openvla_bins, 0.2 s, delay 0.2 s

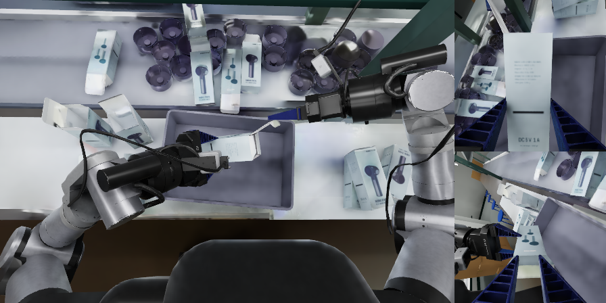R 108 -82 608, -89 5 45, 43 -20 88, 31. L -26 -1 656, 65 -21 73, 14 98 16, 61. Camera 884, 3 -25 -97

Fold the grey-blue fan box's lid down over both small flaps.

127 148 133 129 128 129 75 128 128 129 128 128 128 143
